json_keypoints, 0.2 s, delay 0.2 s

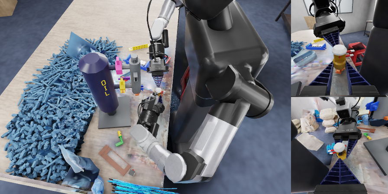R 180 -59 150, 0 91 -41, 98 -7 -16, 0. L 187 -23 124, -34 -93 -15, -93 36 -6, 34. Camera 278 469 887, -3 -53 -85, -100 5 0
{"right": {"points": [180.4, -168.5, 198.9, 170.3, -58.4, 151.2, 190.0, -59.8, 147.9]}, "left": {"points": [228.7, 88.0, 142.1, 162.1, -13.5, 121.9, 212.7, -32.8, 125.1]}}

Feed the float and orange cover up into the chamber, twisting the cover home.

{"right": {"points": [177.7, -181.4, 199.1, 152.1, -69.0, 155.0, 209.2, -74.4, 146.2]}, "left": {"points": [228.6, 88.0, 142.1, 178.0, -19.6, 122.9, 196.7, -26.7, 124.1]}}
